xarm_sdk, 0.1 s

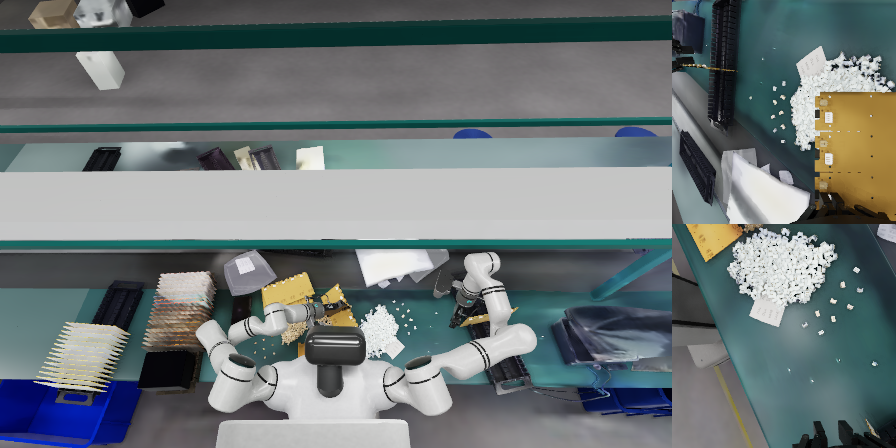R 233 -415 181, -23 6 -97, 89 -39 -23, 20. L 294 -34 151, 33 -65 -69, -24 64 -73, 6. Camera -126 -41 1346, 55 3 -83, 2 -100 -3
right.set_servo_cartesian([232.9, -415.2, 181.1, -166.4, 2.3, 66.6])
right.set_gripper_position(270)
left.set_servo_cartesian([293.9, -34.3, 151.4, -133.4, 3.3, -155.9])
left.set_gripper_position(74)

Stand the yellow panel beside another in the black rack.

right.set_servo_cartesian([222.1, -352.9, 186.0, -162.5, 0.1, 60.0])
right.set_gripper_position(294)
left.set_servo_cartesian([284.6, -45.3, 153.7, -130.1, 6.7, -164.0])
left.set_gripper_position(0)
